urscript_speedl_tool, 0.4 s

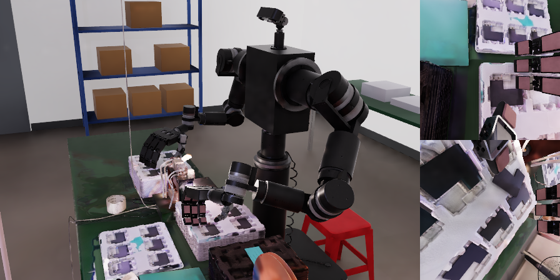R -233 844 1988, 34 47 -81, -94 13 -31, 94, tips -33 89 163, 12 188 210, 8 212 184, 10 232 154. L -2 846 1407, 49 65 58, 87 -42 -27, 53, tips -24 -98 158, -25 -152 166, -32 -174 142, -32 -190 113. Camera 985, 0 34 94, 100 0 0

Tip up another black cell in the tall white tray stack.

speedl(in_tool([0.148, -0.022, -0.081, 0.01, 0.00, 0.00]), a=5) # right
rq_move(51) # right
set_thumb([0.000, 0.000, 0.000]) # right
set_index([0.000, 0.000, 0.000]) # right
set_middle([0.000, 0.000, 0.000]) # right
set_ring([0.000, 0.000, 0.000]) # right
speedl(in_tool([0.000, 0.000, 0.000, 0.00, 0.00, 0.00]), a=5) # left
rq_move(145) # left
set_thumb([0.000, 0.000, 0.000]) # left
set_index([0.000, 0.000, 0.000]) # left
set_middle([0.000, 0.000, 0.000]) # left
set_ring([0.000, 0.000, 0.000]) # left
